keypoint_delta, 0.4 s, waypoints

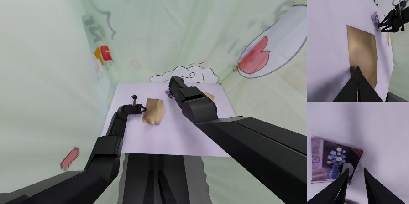R 188 613 419, 12 99 -4, 78 -12 -61, 37. L -65 609 287, 73 61 31, 68 -70 -22, 0. Base. Camera 629, 0 87 50, 100 0 0

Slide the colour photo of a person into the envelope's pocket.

R500500463485500498508502518 L499502499498503500498503500
